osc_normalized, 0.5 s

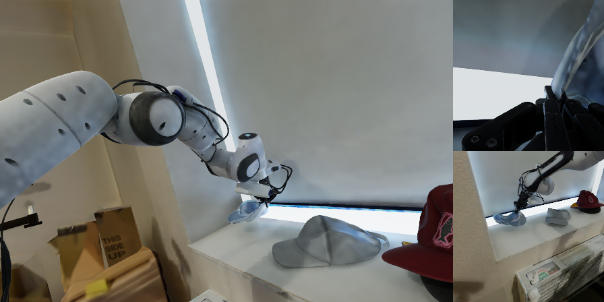R 862 40 90, 45 27 -85, -4 96 28, 6. Camera 36 -453 323, 80 60 3, 59 -76 -27

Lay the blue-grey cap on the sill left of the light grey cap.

[-0.309, -0.115, -0.008, 0.000, 0.000, 0.000, 1.00]
